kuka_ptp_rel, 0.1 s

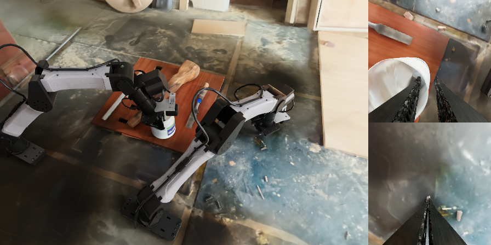R joints -27 149 133 -61 1 14, 492 -546 20, 18 -10 -98, -65 -76 -4, 3. L joints -58 141 138 -64 7 5, 285 -190 116, 9 -38 -92, -91 -41 8, 30. Camera -117 -481 776, 54 27 -80, 43 -90 -1

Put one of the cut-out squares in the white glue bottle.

R: PTP_REL {A1 -0.03, A2 0.00, A3 0.13, A4 -0.04, A5 -0.12, A6 0.03}
R: GRIP(0.0)
L: GRIP(30.5)
